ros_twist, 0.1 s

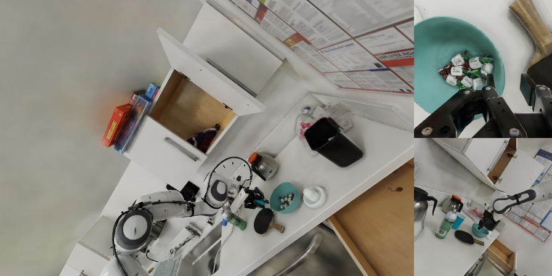R 584 49 103, 7 -17 -98, -44 88 -19, 36. Camera 106 -659 637, 66 74 -9, 38 -43 -82

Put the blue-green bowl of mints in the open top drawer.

twist: {linear: {x: 0.001, y: 0.007, z: -0.003}, angular: {x: 0.00, y: 0.00, z: 0.00}}
gripper: {position: 0.036}
